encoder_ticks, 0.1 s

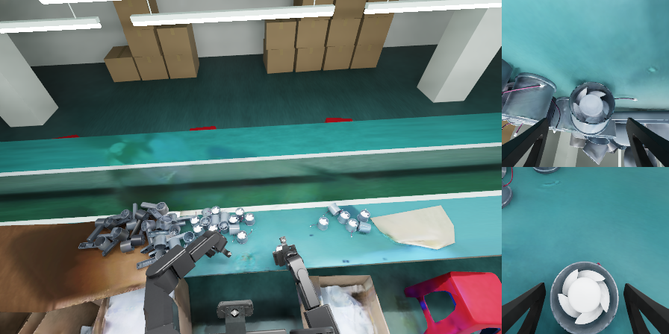R joints -9 19 13 -93 -22 4 52, 476 -199 44, 68 24 -70, 32 -95 -1, 76. L joints 57 -18 -71 67 4 -72 -73, 534 178 61, 44 43 -79, -82 55 -15, 78. Camera -75 -53 1267, 69 -1 -72, -5 -100 -3
1942,2263,2194,985,1798,2098,2643,76,2697,1838,1242,2807,2097,1227,1216,78

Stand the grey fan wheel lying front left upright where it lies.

1941,2267,2191,920,1794,2080,2693,78,2714,1839,1177,2760,2040,1270,1310,78
